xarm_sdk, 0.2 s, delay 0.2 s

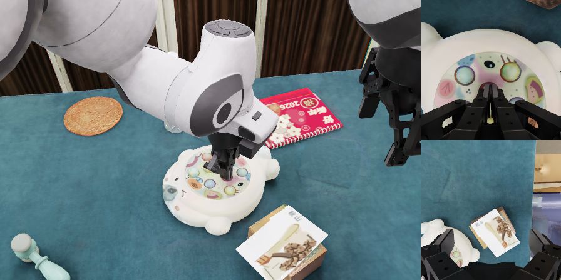R 326 -253 310, -1 -1 -100, -100 -2 1, 85. L 471 -62 71, -1 0 -100, -78 63 0, 1. Camera -3 -9 665, 69 -3 -72, -6 -100 -2
right.set_servo_cartesian([325.8, -252.9, 310.2, 179.4, -0.3, -88.7])
right.set_gripper_position(849)
left.set_servo_cartesian([471.4, -61.9, 70.8, 179.9, -0.4, -128.8])
left.set_gripper_position(12)

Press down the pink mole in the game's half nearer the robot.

left.set_servo_cartesian([475.2, -69.9, 85.9, 180.0, -0.3, -128.8])
left.set_gripper_position(0)
